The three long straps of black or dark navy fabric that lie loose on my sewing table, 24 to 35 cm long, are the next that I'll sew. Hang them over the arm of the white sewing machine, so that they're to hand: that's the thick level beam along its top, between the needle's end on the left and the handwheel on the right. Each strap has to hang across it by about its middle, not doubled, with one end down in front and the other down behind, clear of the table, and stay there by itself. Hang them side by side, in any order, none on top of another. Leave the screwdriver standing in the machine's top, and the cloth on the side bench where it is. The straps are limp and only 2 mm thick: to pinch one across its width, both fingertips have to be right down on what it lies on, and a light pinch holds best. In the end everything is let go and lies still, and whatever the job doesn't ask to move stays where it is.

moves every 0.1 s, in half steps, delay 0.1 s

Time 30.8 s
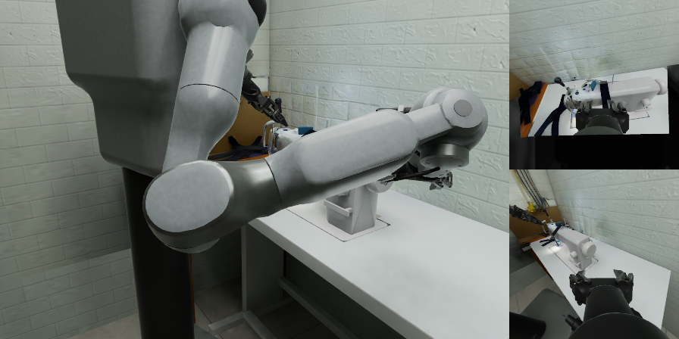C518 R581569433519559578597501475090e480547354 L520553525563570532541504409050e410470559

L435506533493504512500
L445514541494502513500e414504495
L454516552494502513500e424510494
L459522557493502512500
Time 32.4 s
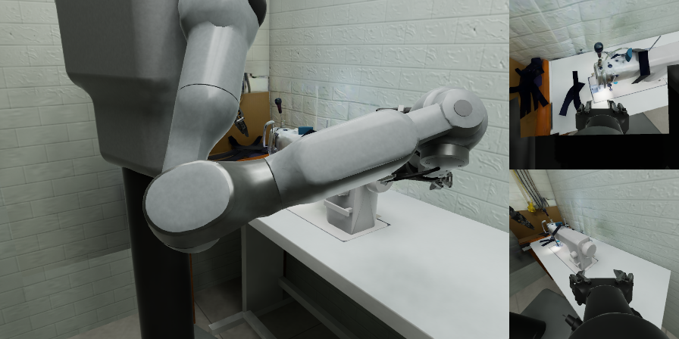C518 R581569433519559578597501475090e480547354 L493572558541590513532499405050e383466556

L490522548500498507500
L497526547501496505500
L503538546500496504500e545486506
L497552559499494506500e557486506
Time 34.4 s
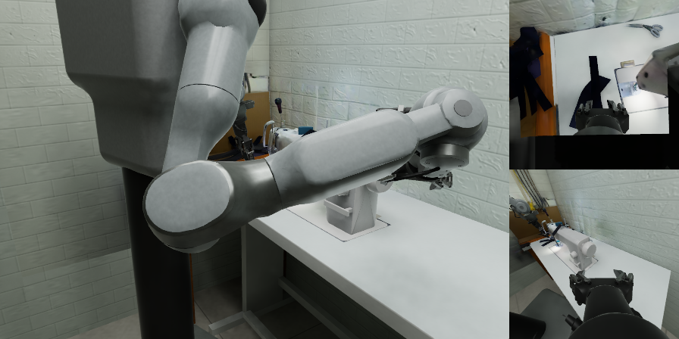C518 R581569433519559578597501475090e480547354 L497608592525596511541500409050e425471558

L506510513e530502493
L504510512499498502500e531498491
L502508515
L503508518
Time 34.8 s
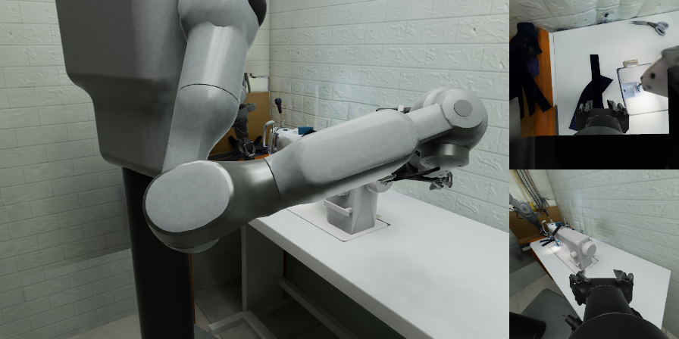C518 R581569433519559578597501475090e480547354 L498610594524597510542499409050e429472557

L501510510
L501504505e516498496
Le515494495
L501496503
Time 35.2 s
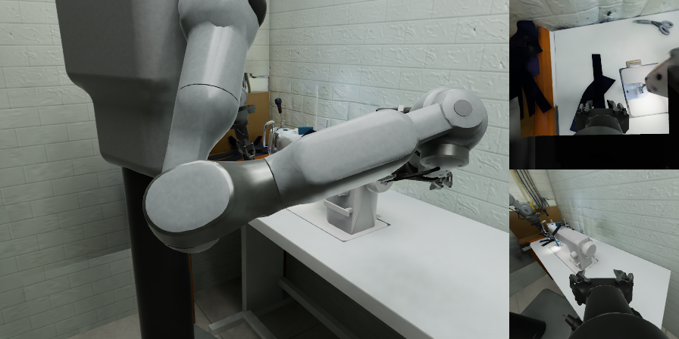C518 R581569433519559578597501475090e480547354 L498612595523597510542499409050e431473556

L502494504
L503496502
L503498502
hold
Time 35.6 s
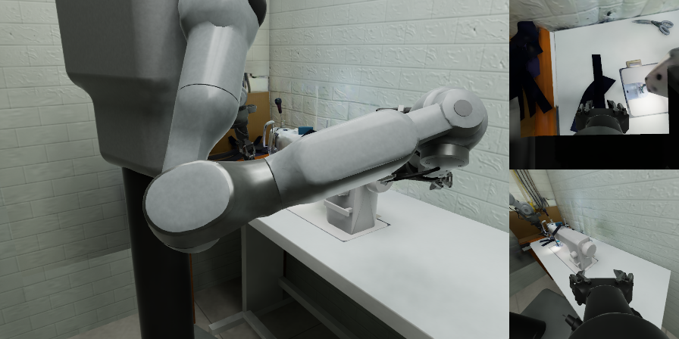C518 R581569433519559578597501475090e480547354 L498612595524597510542500409050e432473556

hold
L502504501502500501505
L502510501502498501505
L501514498
L500518496
L502518497498498499500
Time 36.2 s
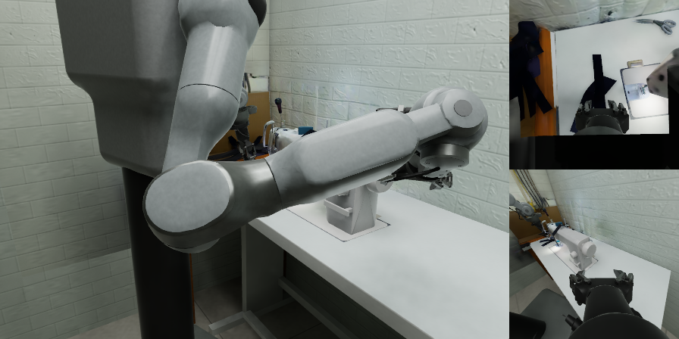C518 R581569433519559578597501475090e480547354 L498613595523597512543501410055e433474556

L502516497
L499516497e518508494
L502518497499498502500e518508494
L498516499
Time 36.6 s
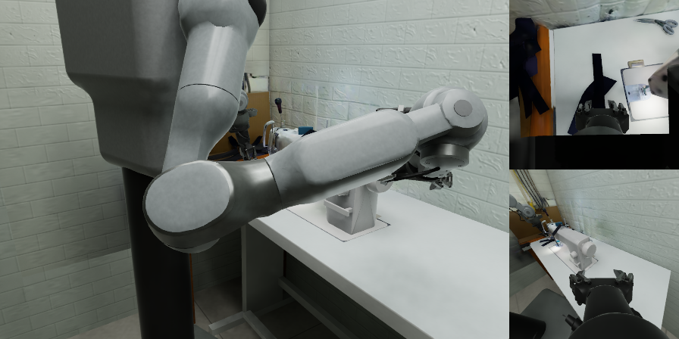C518 R581569433519559578597501475090e480547354 L499616595524597511544500410055e434476555

L498512499
L499510497
L499510497
L499512497
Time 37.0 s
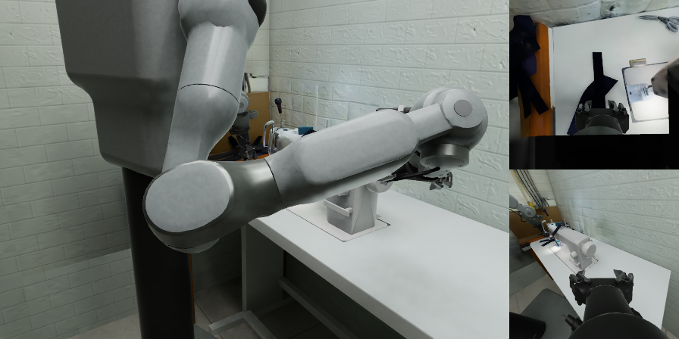C518 R581569433519559578597501475090e480547354 L499617595523597512544500410055e436477555

L499512497
L500512496
L500500500
L500500500
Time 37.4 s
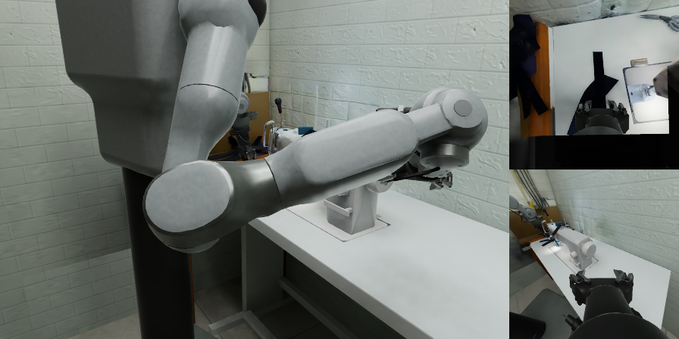C518 R581569433519559578597501475090e480547354 L499618596523597512544500410055e436478555

hold
hold
L499504497
L498504496
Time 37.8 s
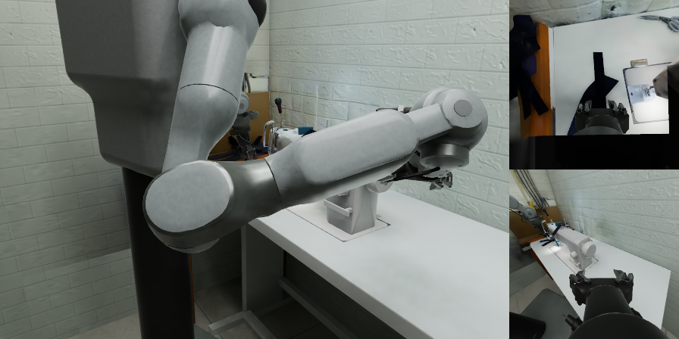C518 R581569433519559578597501475090e480547354 L500618596523597512544500410055e436478555

L498504496
L498504499500498500495
L498504499500498500495
L499502497500500500495
L499502497500500500495
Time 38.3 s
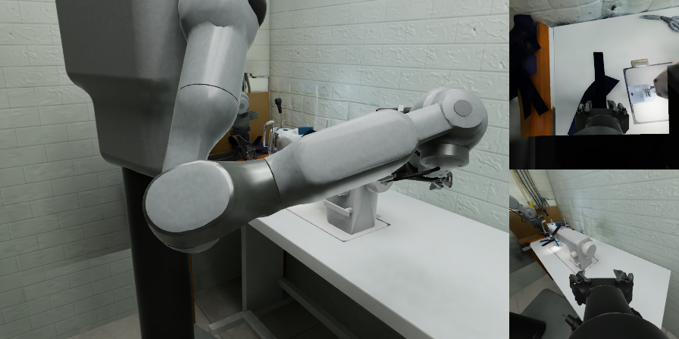C518 R581569433519559578597501475090e480547354 L500618596523597512545501411051e436478555

L499502497500500500495
L499502497500500500495
L499502497500500500495
L499502497500500500495
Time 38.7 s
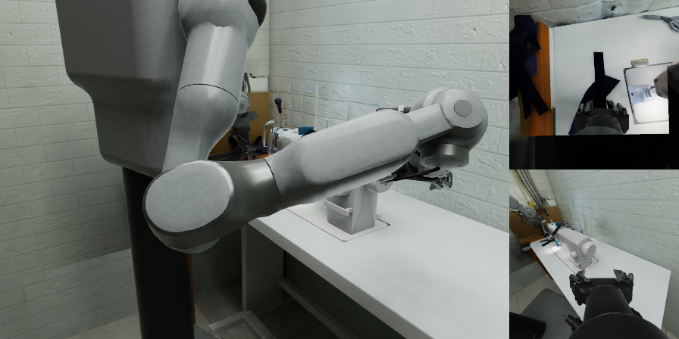C518 R581569433519559578597501475090e480547354 L499618597523597512545501411046e436478555

L500502496500500500495
L500502496498500499495
L500502496497500501495
L500502496497500501495
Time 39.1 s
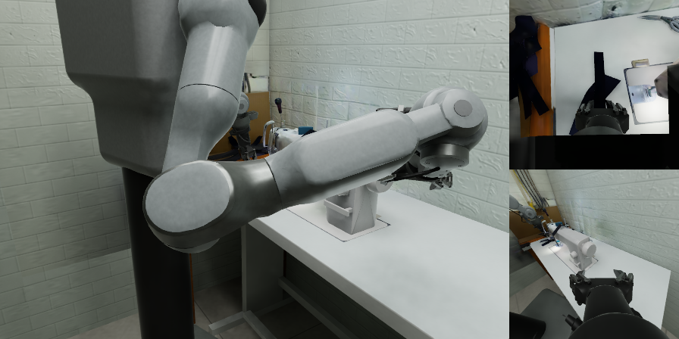C518 R581569433519559578597501475090e480547354 L499618597523597512545500411040e436478555

L500502496500500500495
L500502496500500500495
L499502495500500500508
L499502497
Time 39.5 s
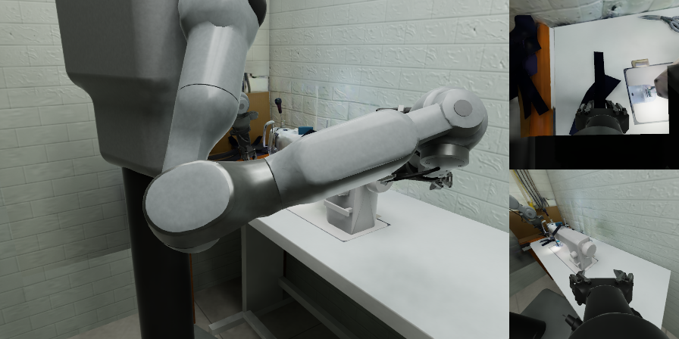C518 R581569433519559578597501475090e480547354 L500618597523597513545501411040e436478555

L500502496
L499502497
L499496497
L499490497
L499468497505500491500
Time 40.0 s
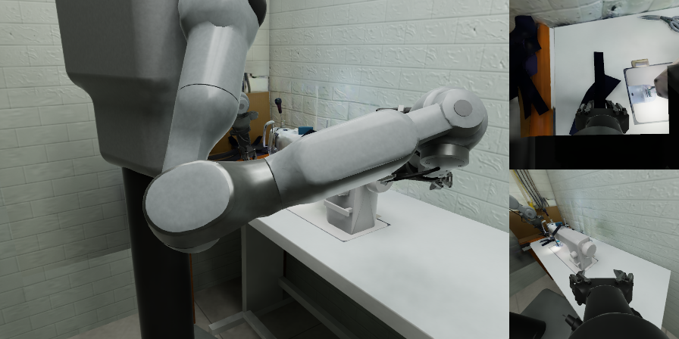C518 R581569433519559578597501475090e480547354 L499618596523597512545501411040e434476555

L501446503513500482500
L501434503517500475500
L504436498518502471500
L500454496519500469500
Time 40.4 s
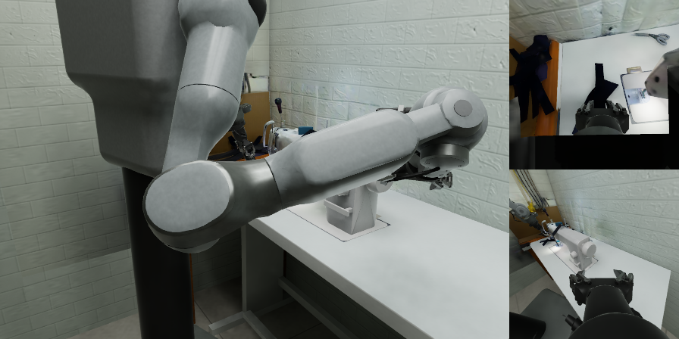C518 R581569433519559578597501475090e480547354 L500607597539589523545503411040e425470557

L498470499520500470500
L498490496517500473500e444520511
L499500502515500476500e453534509
L498506499507500488514
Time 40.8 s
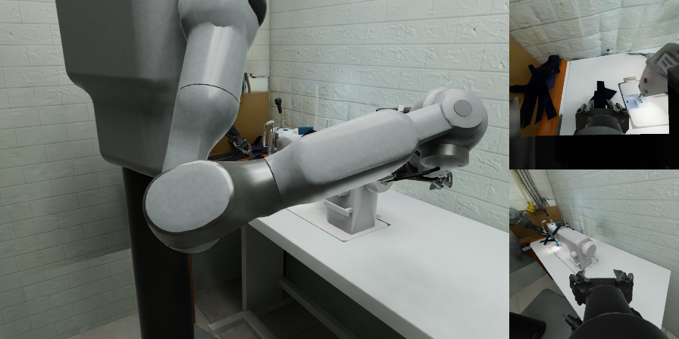C518 R581569433519559578597501475090e480547354 L500604597556576534546506411040e415469559

L500502500502500497511
L505492508501500498507
L502494508
L501494510
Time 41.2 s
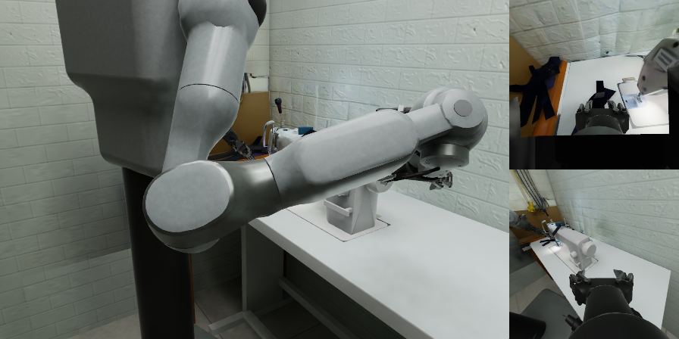C518 R581569433519559578597501475090e480547354 L500605595557575534545506411051e413472560

L501494510
L500504507510500487500
L502514504516500477500
L489528491508498486500
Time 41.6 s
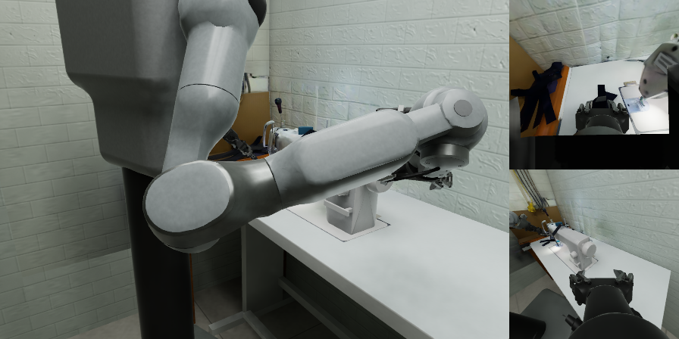C518 R581569433519559578597501475090e480547354 L501604598564567539546508412051e412474560

L491524492507500488500
L502512501510502483500
L493522500510500483500
L495520501515500479500
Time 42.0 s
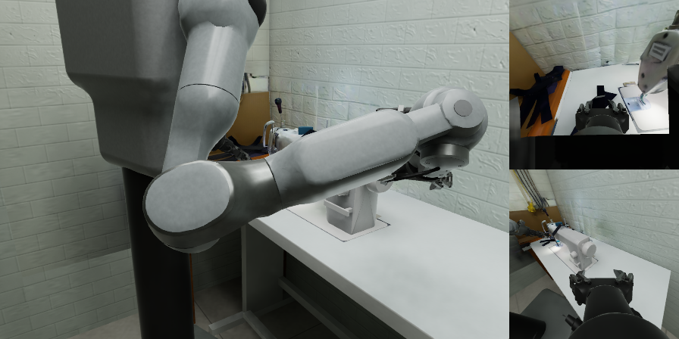C518 R581569433519559578597501475090e480547354 L501607597571556543546508412051e410484560

L496518500517500475500e469578493
L494518499508500486500e459562494
L492512505509496485500
L504498505518500474500
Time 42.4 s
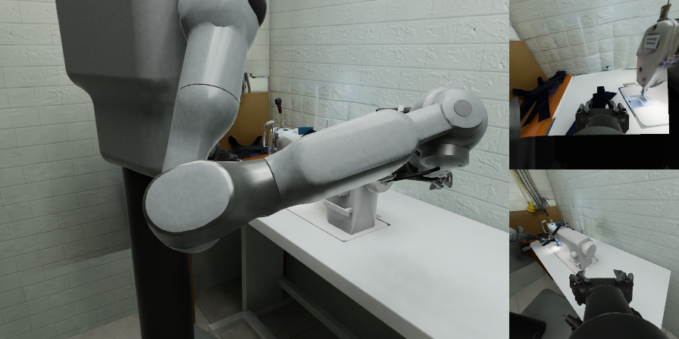C518 R581569433519559578597501475090e480547354 L501608597578540548548510413051e406495559

L496512495509500485500e482552487
L493514500e476524493
L499496509
hold
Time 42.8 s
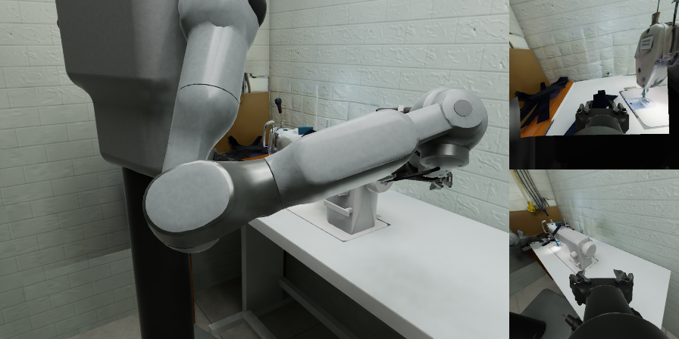C518 R581569433519559578597501475090e480547354 L501610597581533549549510413051e404502557

hold
hold
L493500496500504500500
L488500493498506499500
L490500497498504499495e469506497
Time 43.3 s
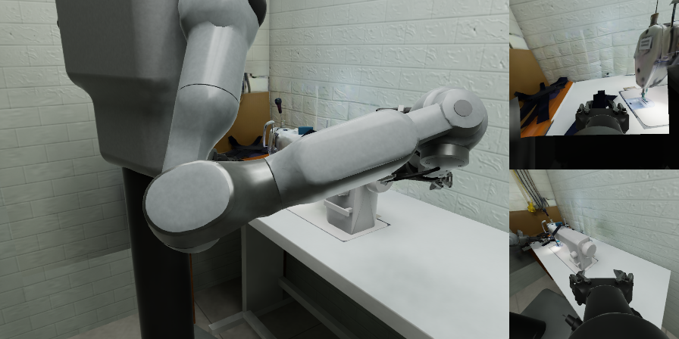C518 R581569433519559578597501475090e480547354 L499610596582533547547510412051e402502557

L498498499500502500495e476506497
L500498500500500500495
L503498499500500500495
L502498501500500500495
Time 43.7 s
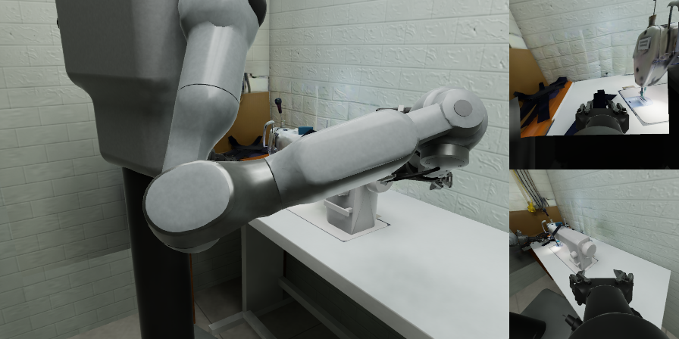C518 R581569433519559578597501475090e480547354 L499610596582533547546510412045e400503557

L502498501500500500495
L500498500500500500495
L502498501500500500495
L502498501500500500495
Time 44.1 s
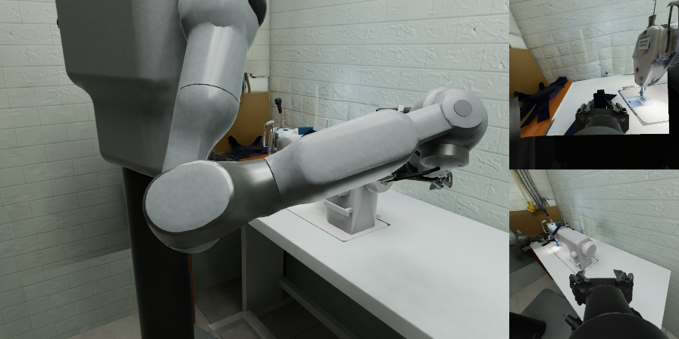C518 R581569433519559578597501475090e480547354 L499610596582533547546510412040e400502557

L502500501500500500495
L500500500500500500495
L504480500497502505508
L508458502494502510500
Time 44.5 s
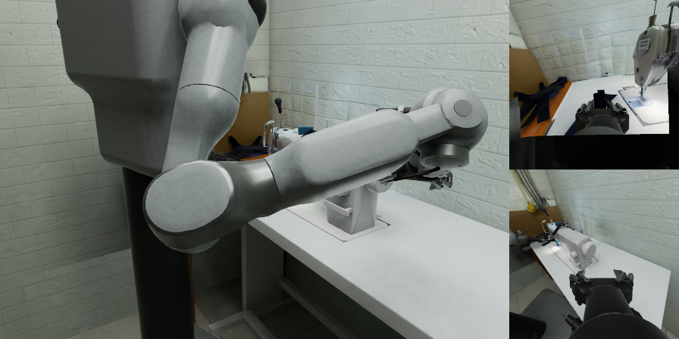C518 R581569433519559578597501475090e480547354 L499610595581536546545510411040e397499557

L517424506492504514500e446434507
L521410501489506519500e437426504
L527392505486506519500
L533384504486508519500
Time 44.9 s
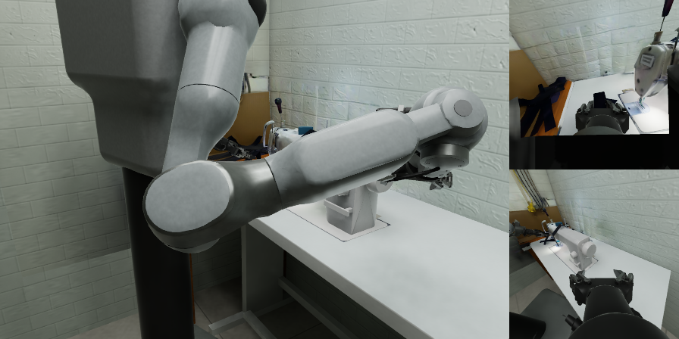C518 R581569433519559578597501475090e480547354 L501597597577549541542510410040e390488558

L530386504488506521500
L526390504488506521500e476436493
L524404503490506517500e483456494
L521418508490504513500
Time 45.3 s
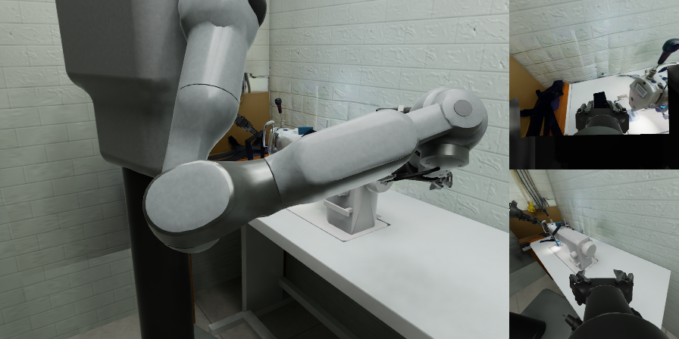C518 R581569433519559578597501475090e480547354 L506576598569565532536507407040e386473558

L512456503496502507500
L506482506
L498504499
L499504497
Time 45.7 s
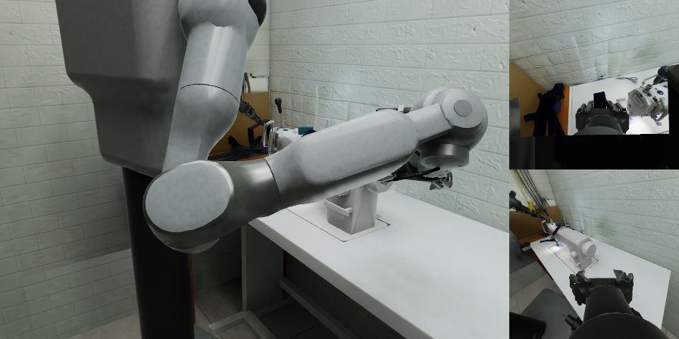C518 R581569433519559578597501475090e480547354 L508568598567568529535506407040e386468557

hold
hold
hold
hold
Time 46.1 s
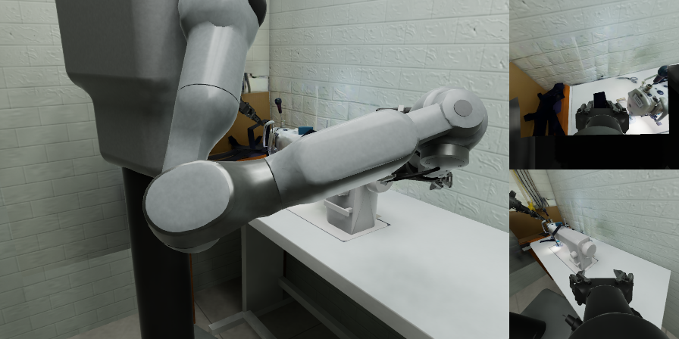C518 R581569433519559578597501475090e480547354 L508568598567568529535506407040e386468557

hold
hold
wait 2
L510480503500504500500
L522460506
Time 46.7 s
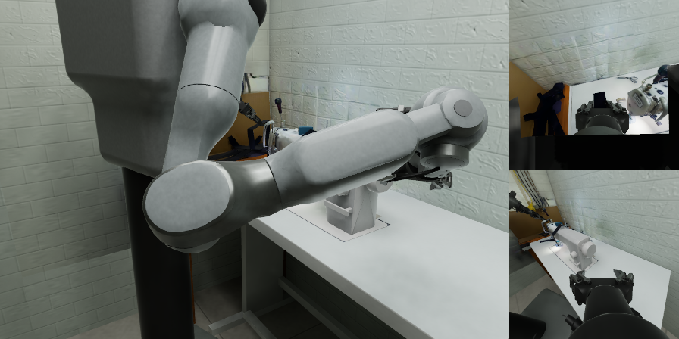C518 R581569433519559578597501475090e480547354 L508568597566569528534505406040e386467557

L541424518503506499500
L551406517502510501500
L558392521503510499500
L559390522503510499500e529470499
